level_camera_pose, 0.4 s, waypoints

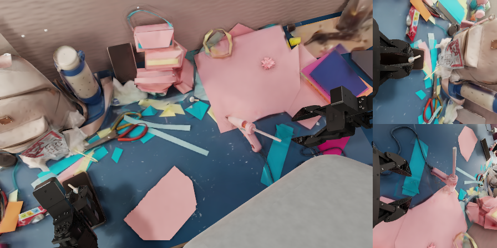R 320 829 303, -60 79 9, 14 0 99, 57. L -298 817 120, -35 76 55, 85 1 53, 16. Camera 873, 0 93 36, 100 0 0
R580707326440579509514500599057 L425704280465576555585501553016

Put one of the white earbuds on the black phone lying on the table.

R580707326440579509514500599058 L425707280465576554585501553011
